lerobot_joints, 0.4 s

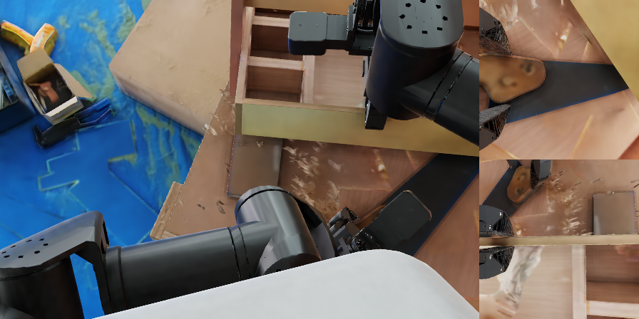R joints -61 -30 78 -84 21 59 89, 460 -197 119, -16 -6 -99, 98 -12 -15, 12. L joints -38 4 -82 -84 68 46 42, 293 -208 20, 32 -42 -85, -79 -62 1, 69. Camera 144 6 922, 30 0 -95, -1 -100 0
{"right_j1.pos": -60.8, "right_j2.pos": -30.2, "right_j3.pos": 77.8, "right_j4.pos": -84.1, "right_j5.pos": 21.1, "right_j6.pos": 59.0, "right_j7.pos": 88.6, "right_grip.pos": 13, "left_j1.pos": -37.6, "left_j2.pos": 3.6, "left_j3.pos": -82.2, "left_j4.pos": -83.5, "left_j5.pos": 68.4, "left_j6.pos": 45.9, "left_j7.pos": 41.7, "left_grip.pos": 75}

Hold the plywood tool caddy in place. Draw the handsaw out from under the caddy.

{"right_j1.pos": -60.9, "right_j2.pos": -30.3, "right_j3.pos": 77.6, "right_j4.pos": -84.6, "right_j5.pos": 21.1, "right_j6.pos": 59.2, "right_j7.pos": 88.1, "right_grip.pos": 0, "left_j1.pos": -38.5, "left_j2.pos": 6.5, "left_j3.pos": -82.7, "left_j4.pos": -86.6, "left_j5.pos": 68.2, "left_j6.pos": 46.9, "left_j7.pos": 39.6, "left_grip.pos": 31}
